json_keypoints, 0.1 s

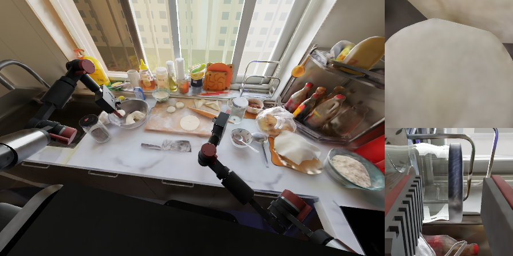R 632 -57 144, 96 -27 -1, 1 -1 100, 25. L 584 570 84, 13 -18 -97, -82 -57 0, 60. Base. Head 12 50. Camera 109 13 625, 63 14 -76, 21 -98 -1
{"right": {"points": [516.7, -25.2, 144.8, 632.3, -56.9, 121.4, 632.6, -57.2, 166.2]}, "left": {"points": [568.5, 591.8, 200.6, 551.8, 547.0, 83.6, 617.0, 592.6, 83.8]}, "base": [0.0, 0.0, 0.000], "head": [0.207, 0.869]}

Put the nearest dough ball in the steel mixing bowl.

{"right": {"points": [516.7, -25.2, 144.9, 632.3, -56.8, 122.0, 632.5, -57.2, 166.0]}, "left": {"points": [566.3, 598.5, 175.8, 550.9, 554.6, 58.8, 613.4, 598.3, 59.0]}, "base": [0.0, 0.0, 0.001], "head": [0.207, 0.868]}
